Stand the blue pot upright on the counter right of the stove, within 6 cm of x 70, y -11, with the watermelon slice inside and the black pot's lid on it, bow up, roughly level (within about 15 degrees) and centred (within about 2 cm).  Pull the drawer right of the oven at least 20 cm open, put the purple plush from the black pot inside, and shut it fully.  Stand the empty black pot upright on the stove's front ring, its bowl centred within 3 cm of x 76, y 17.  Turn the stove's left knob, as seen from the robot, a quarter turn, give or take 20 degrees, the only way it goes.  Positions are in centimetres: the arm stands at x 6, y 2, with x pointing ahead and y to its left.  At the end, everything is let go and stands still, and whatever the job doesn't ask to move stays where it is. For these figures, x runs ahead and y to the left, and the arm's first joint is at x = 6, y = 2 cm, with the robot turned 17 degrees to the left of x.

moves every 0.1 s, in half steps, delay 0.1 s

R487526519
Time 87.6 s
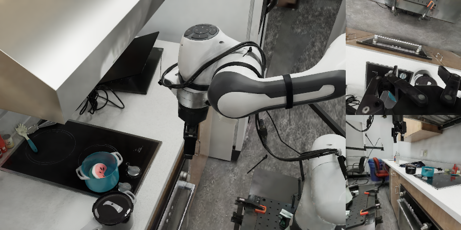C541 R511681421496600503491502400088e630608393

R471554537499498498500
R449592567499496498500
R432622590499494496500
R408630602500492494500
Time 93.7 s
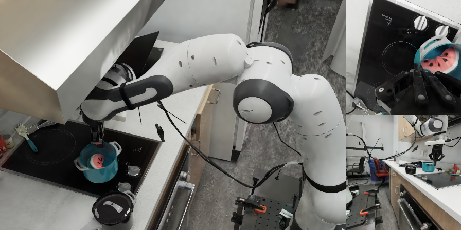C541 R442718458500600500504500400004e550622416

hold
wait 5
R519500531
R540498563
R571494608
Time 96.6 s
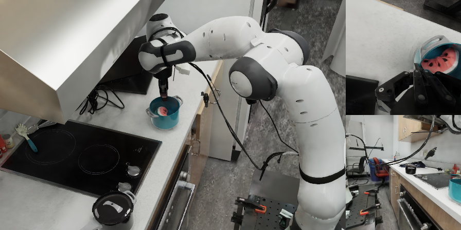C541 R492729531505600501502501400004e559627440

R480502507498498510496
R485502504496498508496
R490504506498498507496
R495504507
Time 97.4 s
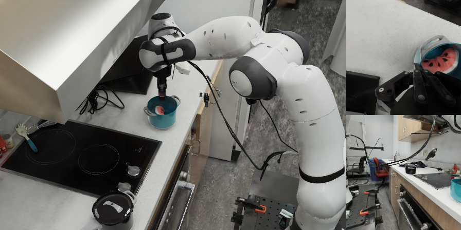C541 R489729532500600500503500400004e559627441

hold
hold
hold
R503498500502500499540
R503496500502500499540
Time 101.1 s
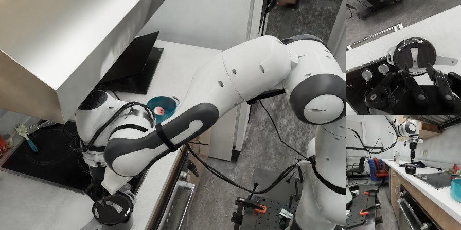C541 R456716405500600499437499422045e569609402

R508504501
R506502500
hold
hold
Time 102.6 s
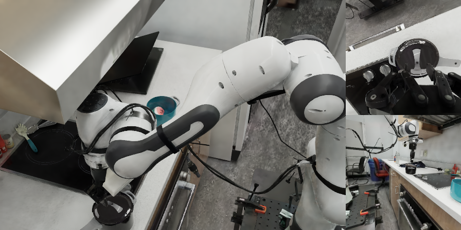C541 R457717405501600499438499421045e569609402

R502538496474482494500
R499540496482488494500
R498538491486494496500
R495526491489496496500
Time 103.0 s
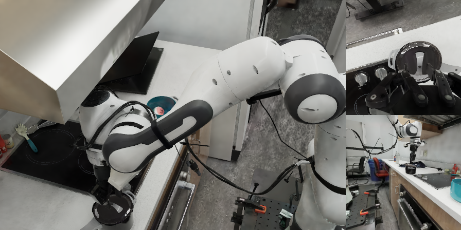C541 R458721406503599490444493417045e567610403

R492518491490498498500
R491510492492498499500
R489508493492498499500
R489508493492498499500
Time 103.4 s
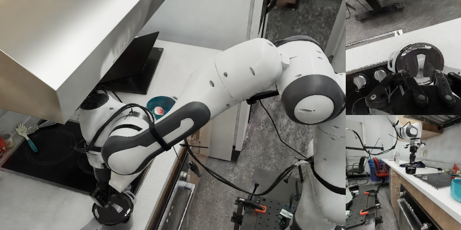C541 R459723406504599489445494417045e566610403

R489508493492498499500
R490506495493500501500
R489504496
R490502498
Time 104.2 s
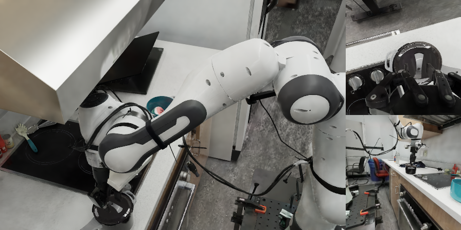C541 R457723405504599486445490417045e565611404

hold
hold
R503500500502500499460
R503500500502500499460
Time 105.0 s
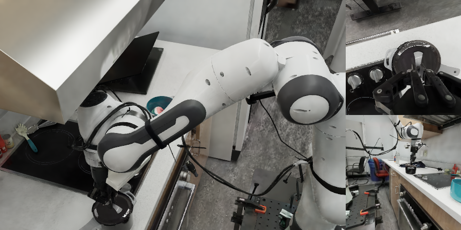C541 R457723405503599486446490417013e565611404

R508504501500500497488
R508504501500500497488
R508478504510500499490
R508454504521500503490
R508436504525500505490
R507418502528500508490
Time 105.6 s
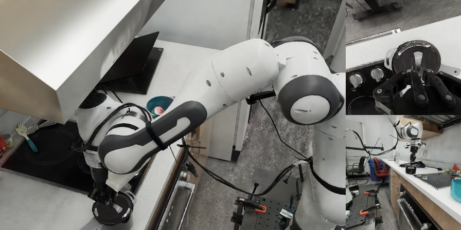C541 R457722405503599489446493416013e565611404

R507424499521502506490
R508438504514502507490
R507456505510502505490
R506470508507502505490
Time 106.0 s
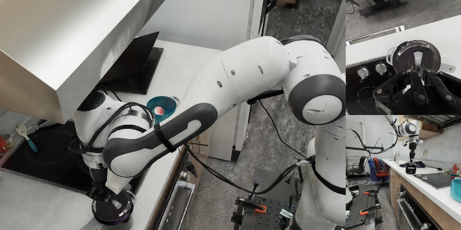C541 R457716404502600497446499416013e568609402

R506476508505500503490
R506476508505500503490
R507476505
R507480502
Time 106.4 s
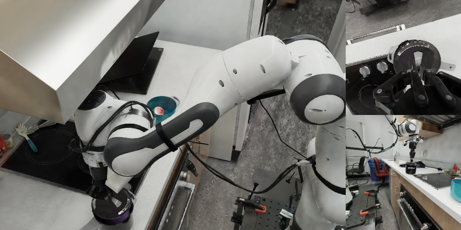C541 R457715405501600499446500416013e569609402

R507488499
R506496500
hold
R498506501
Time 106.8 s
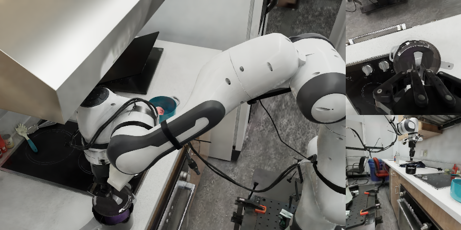C541 R458712405500600500446500416013e572608401

R496504501
R494504500
R494502500
R494502500
R494502500
R494502500
R494502500
R503502534
R513502571
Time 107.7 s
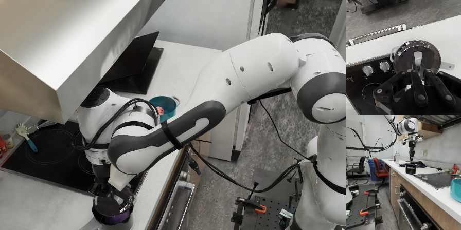C541 R458712405500600500446500416012e572608402

R526500620
R538500656
R548498677498496501490
R555494682498494501490
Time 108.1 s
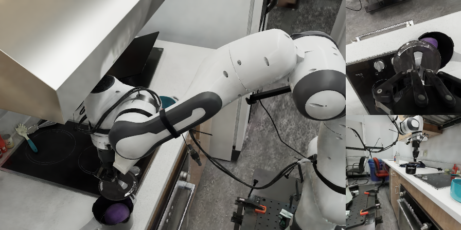C541 R461713422501600501445501417012e572608404

R555490676497494503490
R554490669497492503490
R552490663497494503490
R546490663497494503490
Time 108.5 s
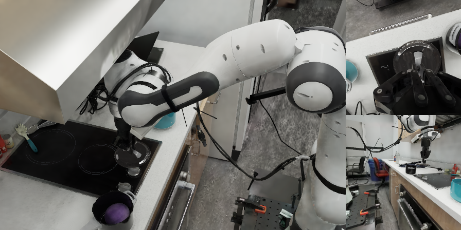C541 R469713451502600502446502416012e574608409

R541492665495494504490
R533496669495494504490
R530504671494494502490
R526512672494494502490
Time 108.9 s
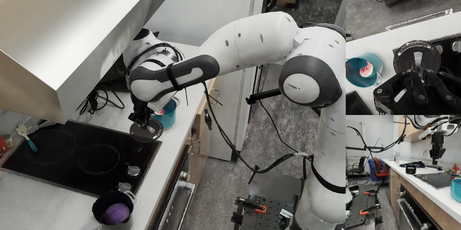C541 R478712477501600503447503415012e574608415

R520516659493494501490
R515520647493494501490
R506518618491496502490
R498516593493496504490
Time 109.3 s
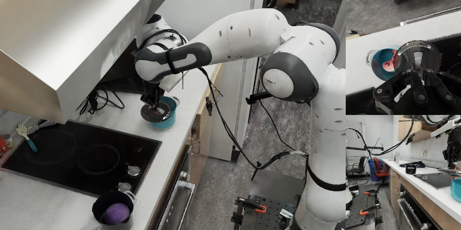C541 R485714501502600503448504415012e569612422

R490510556493496504490
R485504529493496504490
R484498509493498504490
R484496500493498504490
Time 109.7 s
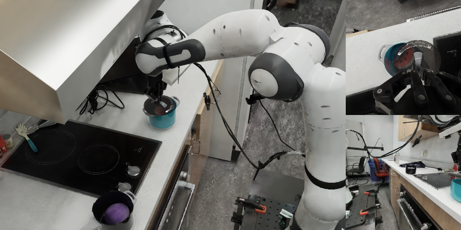C541 R486716511502600503449504414012e565615426

R486496499493498504490
R486498499493498504490
R490498501495498504490
R494502502
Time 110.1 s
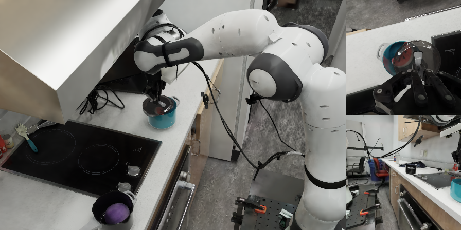C541 R485715510501600501449502414012e565616427

R497502503
hold
hold
hold
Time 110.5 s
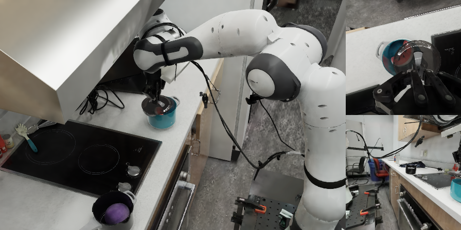C541 R484715511500600500450500414012e565616428

hold
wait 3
R516508525
R531518549
R533530554
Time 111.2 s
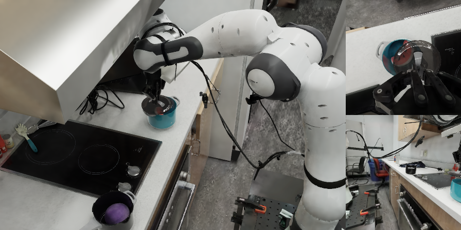C541 R485716512500600500450500414012e565617428

R527538550
R510540533
R496540520
R489528512
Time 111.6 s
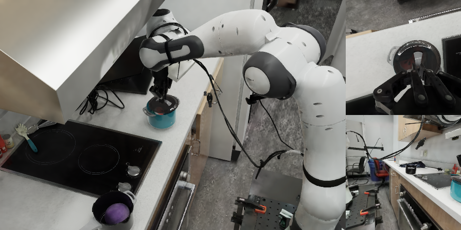C541 R490720517501600499449499414012e564618431

R489516509
R491506508
R491506508
R491506508
R491506508
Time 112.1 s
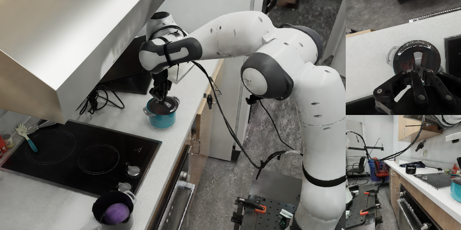C541 R490722518501600499449499414012e563619432

R494506505
R496506501
R497506500
R500506497
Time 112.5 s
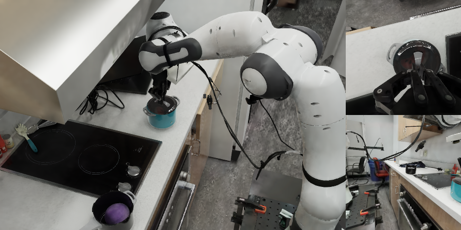C541 R489722519500600500450500414012e563619432

R502504499
R506502498
R506502498
R506500498
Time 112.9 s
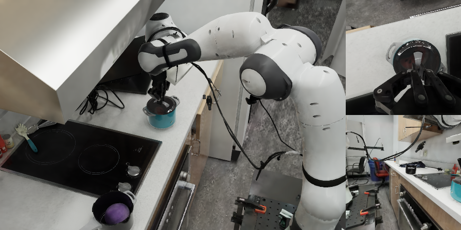C541 R488723519500600501450500414012e563619432

R506502498
R506502498
R506502498
R505502496
R505500496499500498533
R505498496499500498533
R520474499508500491532
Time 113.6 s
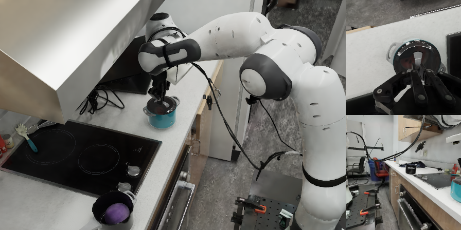C541 R489723519500600501449500414018e563619432

R530448498517500483522
R569430501540496466513
R602416500559494455500
R632430498571492450500
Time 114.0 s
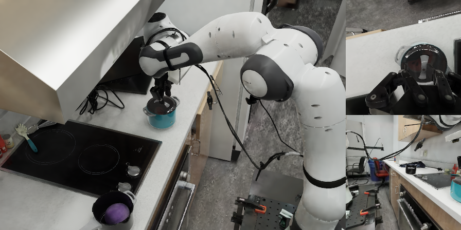C541 R494720522511599511452515413045e564618429

R645450498575488452500
R654488505571484460500
R658516513569480467500
R654552524561478479500
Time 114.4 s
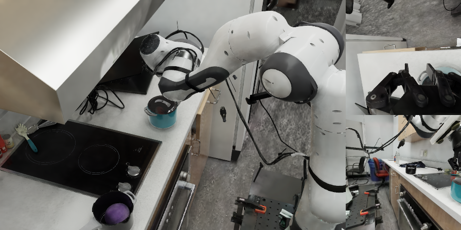C541 R516715525536581547469558425045e571611420

R648574532555478487500
R628596543545482501500
R611606553539486509500
R585620569534492521500
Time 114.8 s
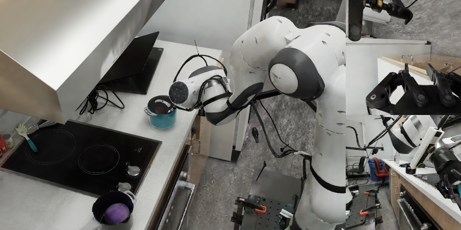C541 R540728530538561570483579441045e574610421

R570632585530494527500
R549640598528498534500
R533646606527498538500
R513652620529498544500
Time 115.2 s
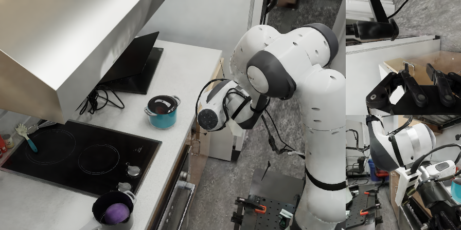C541 R556747538530554579474584453045e566617430

R498660630530498548500
R483664641537496553500
R475664650545494556500
R462644650557486551500
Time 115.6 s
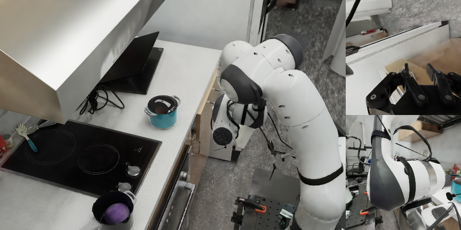C541 R562767553521545587457584467045e555636445

R456626645563478546500
R448588631567470532500
R444556616568464521500
R442518602567460508500
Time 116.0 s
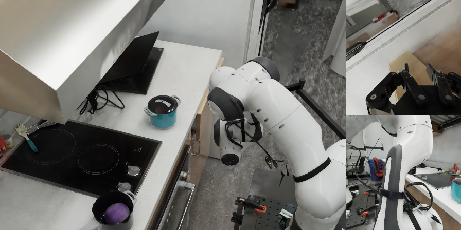C541 R562782571508517598446584490045e549662458

R444492592567458498500
R448472584559460492500
R451464578551462488500
R452466570536470490500
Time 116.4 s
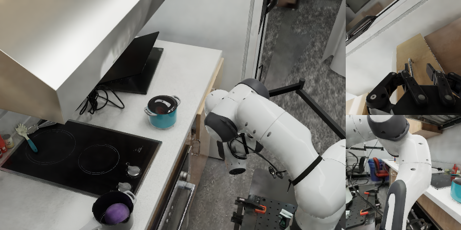C541 R558779582491485598451587509045e548683462

R452468564526476494500
R461482546516484500500
R466494531508488504500
R474504519504492505500e511522507
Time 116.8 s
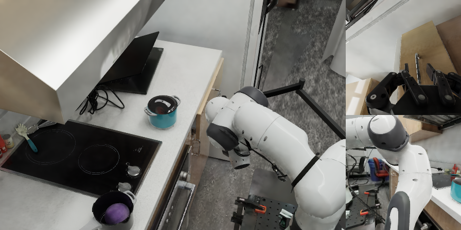C541 R555773589481473594455588516045e549691462

R479508512503492503500e511518507
R482510510501494504500
R482510507501494504500
R484508506501494504500
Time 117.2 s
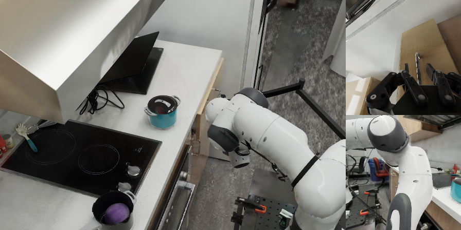C541 R554773591480472594455588516045e550693463

R490506506
R498504504
hold
hold
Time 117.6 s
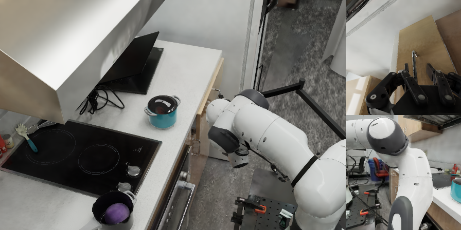C541 R552774591478471593454587516045e550694463

hold
hold
R497498497
R497498497
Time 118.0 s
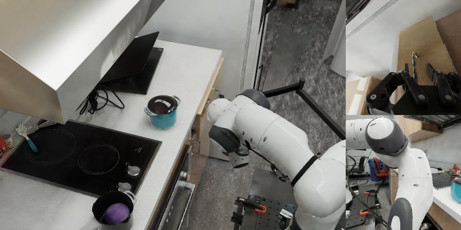C541 R552775592478471593453587516045e551694464

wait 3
R497494500500500500460
R494490500499500498460
R493486501499500498460
R490482501499500498468
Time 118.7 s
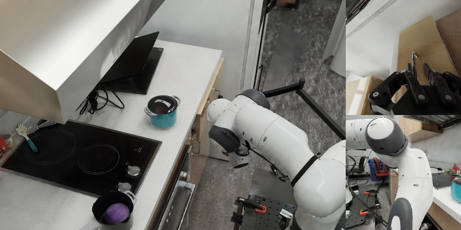C541 R552774591478471593452587516027e551694464

R490482501497502500478
R490488501497502500488
R521490490496502498491
R550490481496502498491
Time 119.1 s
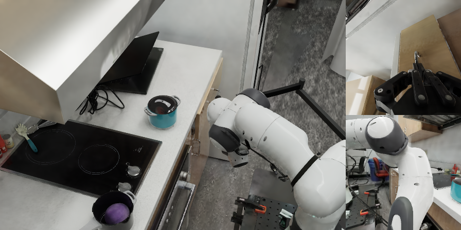C541 R552773592478470593452586517009e551694464

R582490470496502498491
R613490459
R633490453e495486497
R642490450e498490501
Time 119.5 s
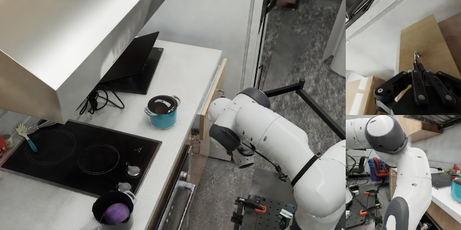C541 R558773589477470593452586516009e551693464

R642490450
R637490452
R633490453
R629490454
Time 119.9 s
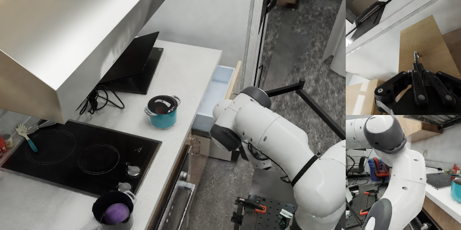C541 R576773584478472593452587515009e552693465

R614490458
R602490463e528496521
R570488472e523492517
R544488481
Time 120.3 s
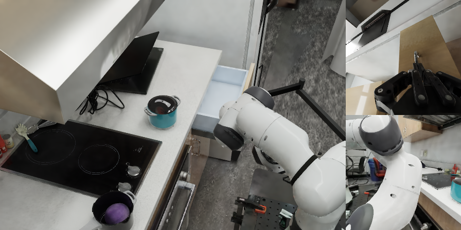C541 R591773579478472593452587515009e555694466

R524488488
R512488492
R509488492
R509488492
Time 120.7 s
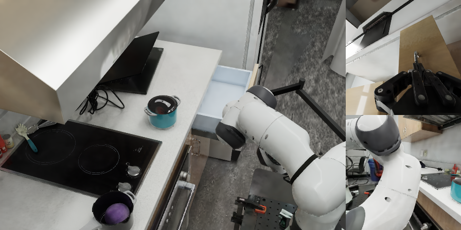C541 R594773578478472593453587515009e557694468

R509488492
R509488492
R509488492
R508488494
R508488494
R508488494
R508488494
R508488494
R508488494501502502540
R508486494501502502540
R536486499498506501540
R559490510493510501540
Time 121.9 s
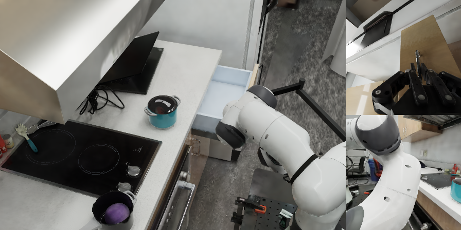C541 R595772577478472593453587515024e557694468

R589486521480524501540
R612484530469536503532
R610480525460546502523
R597472512454552502514
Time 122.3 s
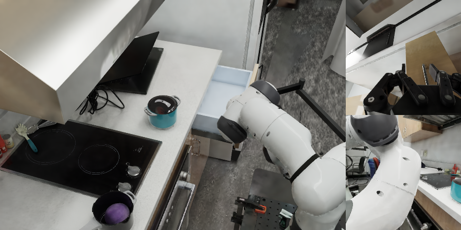C541 R608771578488480597454588513061e558688469

R574472492454552502500
R557474475456550498500
R536478456456546495500
R527480445458544494500
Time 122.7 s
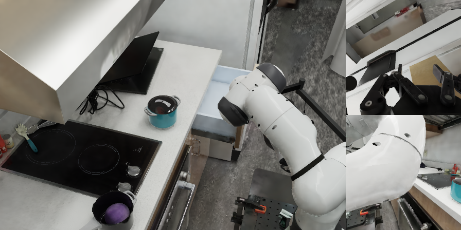C541 R622769577514501599455589506070e558671468

R517480425457544492500
R510478410458548491500e478396443
R493476390457548489500e474394430
R476476376457546489500
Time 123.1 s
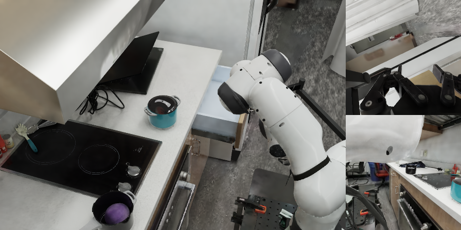C541 R626768565535521591458591496070e557656462

R451474366458540491500
R439472360459536492500
R421468357461534494500
R409466356462530496500e503394398
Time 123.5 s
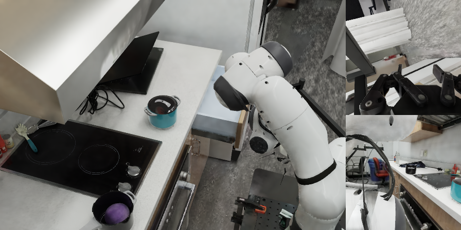C541 R620767545554536576461591485070e553643451

R391462359463528497500e520388394
R379458361465526499500
R366454367466524503500
R357450372469522503500
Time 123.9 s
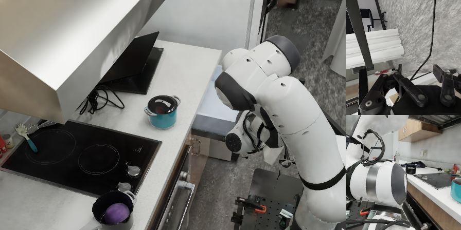C541 R606765522566546559461589475070e552630437

R351444380471522506500
R346442387472522508500
R341438396475522511500
R337436405476524512500
